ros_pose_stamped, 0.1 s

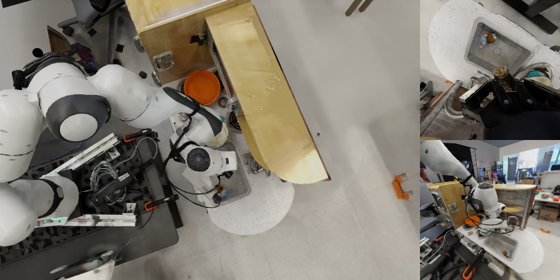R 582 -52 201, 23 -3 -97, -51 84 -15, 28. Camera 511 -135 1370, 5 16 -99, 96 -30 0
pose: {position: {x: 0.5820, y: -0.0521, z: 0.2007}, orientation: {x: -0.274, y: 0.954, z: -0.047, w: 0.107}}
gripper: {position: 0.0283}

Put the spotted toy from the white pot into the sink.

pose: {position: {x: 0.5833, y: -0.0764, z: 0.1667}, orientation: {x: -0.276, y: 0.954, z: -0.034, w: 0.115}}
gripper: {position: 0.0002}
